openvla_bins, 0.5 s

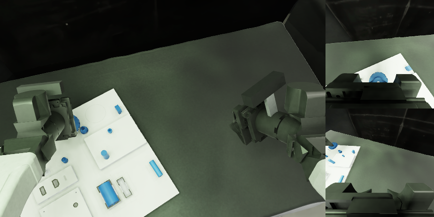R 196 35 671, -46 -27 84, 80 -54 26, 48. L -263 47 727, -9 -31 95, 99 -12 6, 30. Camera 754, 0 -43 -90

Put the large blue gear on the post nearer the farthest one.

128 128 128 128 128 128 164 104 155 129 137 121 116 0
